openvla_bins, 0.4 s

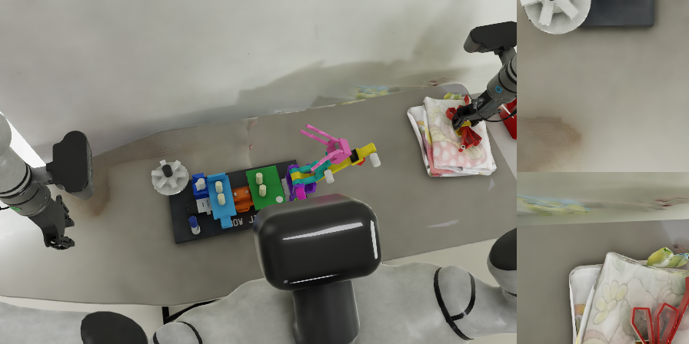R 453 -109 961, -3 32 95, 98 -18 9, 33. L -340 107 781, 0 48 88, 22 86 -47, 32. Camera 870, 0 -48 -88

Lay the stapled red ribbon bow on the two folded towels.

130 122 111 128 128 128 136 128 128 128 128 128 128 131
